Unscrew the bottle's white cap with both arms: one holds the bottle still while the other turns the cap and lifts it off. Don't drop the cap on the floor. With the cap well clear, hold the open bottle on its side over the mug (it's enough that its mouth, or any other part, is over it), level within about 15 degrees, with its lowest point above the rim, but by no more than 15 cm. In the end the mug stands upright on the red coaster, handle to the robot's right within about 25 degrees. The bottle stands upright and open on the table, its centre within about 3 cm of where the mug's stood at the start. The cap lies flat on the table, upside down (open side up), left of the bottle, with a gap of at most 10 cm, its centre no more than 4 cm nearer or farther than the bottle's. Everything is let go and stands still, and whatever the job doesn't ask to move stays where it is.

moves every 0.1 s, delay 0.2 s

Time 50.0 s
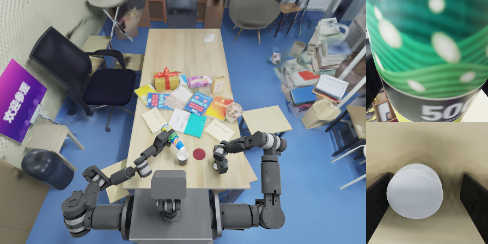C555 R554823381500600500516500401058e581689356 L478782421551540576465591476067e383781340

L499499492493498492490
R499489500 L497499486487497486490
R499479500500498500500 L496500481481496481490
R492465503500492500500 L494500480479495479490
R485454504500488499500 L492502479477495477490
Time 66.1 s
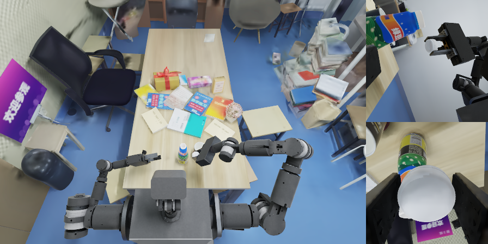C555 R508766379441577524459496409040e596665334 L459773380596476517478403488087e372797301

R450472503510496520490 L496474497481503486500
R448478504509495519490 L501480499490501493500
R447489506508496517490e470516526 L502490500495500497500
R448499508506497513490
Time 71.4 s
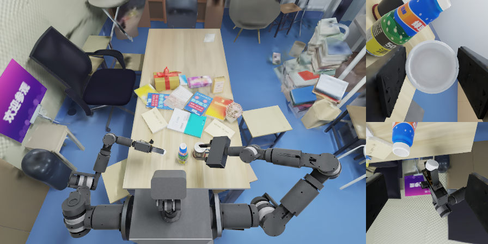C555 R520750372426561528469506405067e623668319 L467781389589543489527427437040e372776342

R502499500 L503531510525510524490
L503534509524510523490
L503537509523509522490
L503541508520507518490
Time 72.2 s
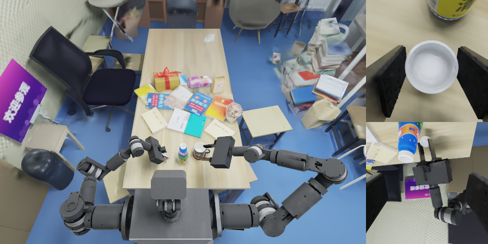C555 R523750372427563528469507405067e626668315 L470812395548587513528499404040e381770350

L500514499
L500510500
L500509500e506510492
L500505500e506508494
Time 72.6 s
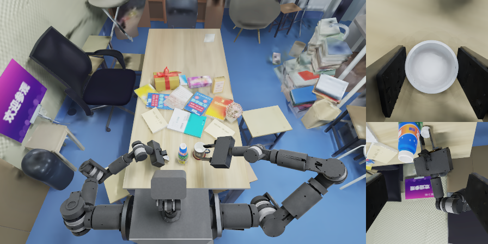C555 R523750372427563528469507405067e626668315 L469820396547587514529500404040e382774347

hold
hold
hold
L500500499500500500527
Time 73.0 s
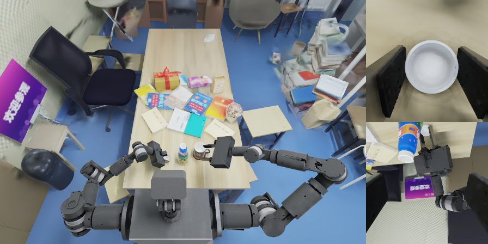C555 R523750372427563528469507405067e626668315 L469822396547587514529500404040e383776346

L500500499500500500527
L499500500500500500518
hold
hold
hold
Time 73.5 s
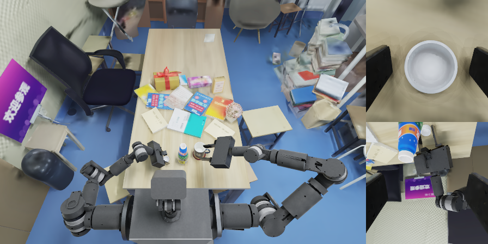C555 R523750372427563528469507405067e626668315 L469821396547587514528501404066e383775346

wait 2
L498492500
L496485499
L488474497
L481465495
L475465493
L470469491
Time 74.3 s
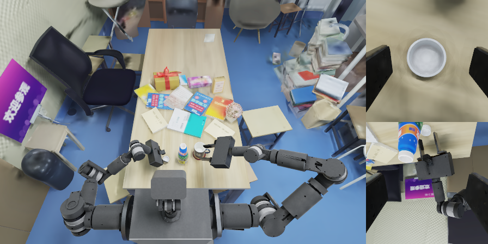C555 R523750372427563528469507405067e626668315 L465811394547587514528500404066e379773347

L476478494
L484486496
L491494498
L497499500
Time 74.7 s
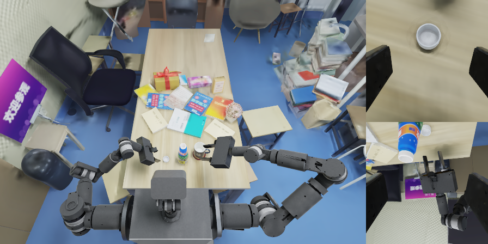C555 R523750372427563528469507405067e626668315 L455801391547587514528500404066e373770348

hold
hold
hold
hold
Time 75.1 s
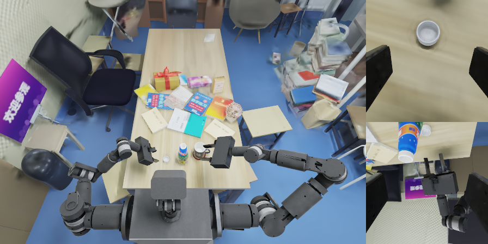C555 R523750372427563528469507405067e626668315 L454800391547587514528500404066e372770348

hold
hold
hold
hold
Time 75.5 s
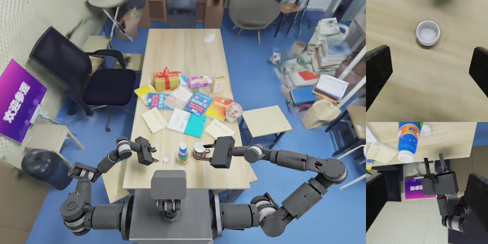C555 R523750372427563528469507405067e626668315 L454800391547587514528500404066e372770348

hold
hold
hold
hold
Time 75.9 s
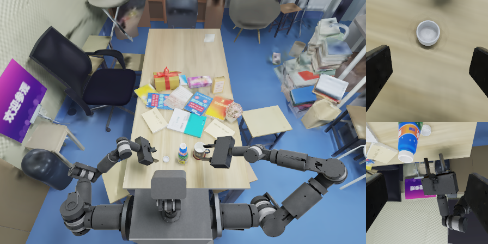C555 R523750372427563528469507405067e626668315 L454800391547587514528500404066e372770348

done
